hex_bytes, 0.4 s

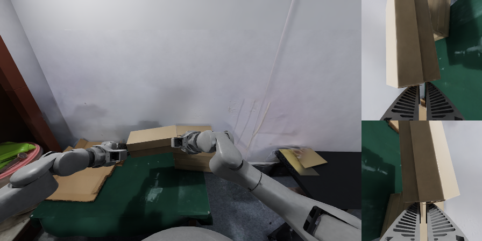R -2 477 605, -33 59 73, -2 -78 62, 14. L -265 500 576, 26 54 80, 3 83 -56, 14. Base. Camera 714, 0 49 87, 100 0 0

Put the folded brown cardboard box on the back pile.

40D96A8FB81A7DB81DE26A9E5FAB5680782D846E1B800800800
